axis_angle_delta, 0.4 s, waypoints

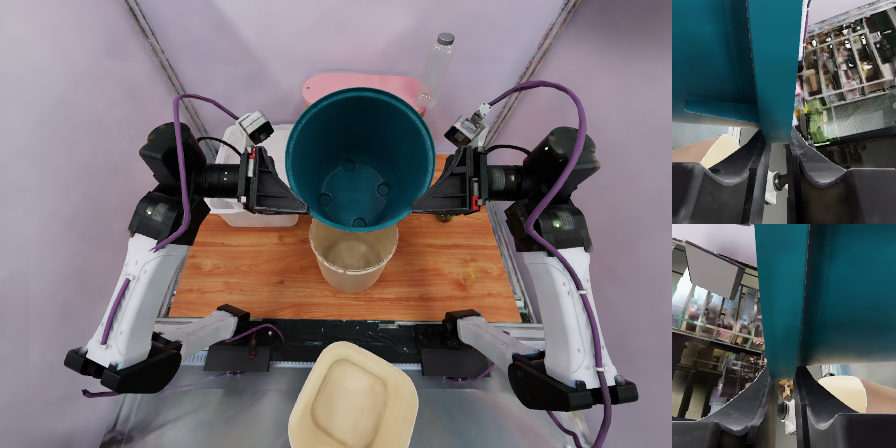R 134 -113 509, 1 100 1, 41 0 -91, 11. L 133 80 505, -2 -100 -1, -39 0 92, 11. Camera -112 11 859, 51 2 -86, 2 -100 -2

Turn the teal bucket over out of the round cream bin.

right position: 0.1 0.3 -6.1; rotation: -0.03 -1.00 -0.04 33.4; gripper: 0.0
left position: 0.5 0.2 -6.2; rotation: -0.02 -1.00 -0.01 33.5; gripper: 0.0
